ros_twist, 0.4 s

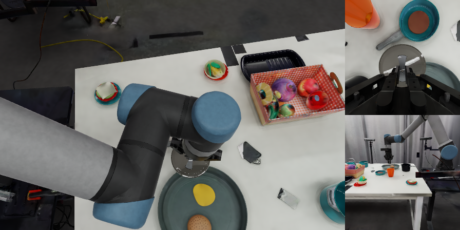R 619 -46 119, -5 8 -100, 94 -33 -7, 12. Camera 553 -218 708, 3 45 -89, 100 -7 0

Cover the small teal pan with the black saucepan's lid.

twist: {linear: {x: 0.111, y: 0.163, z: -0.055}, angular: {x: -0.10, y: -0.09, z: 0.79}}
gripper: {position: 0.000}
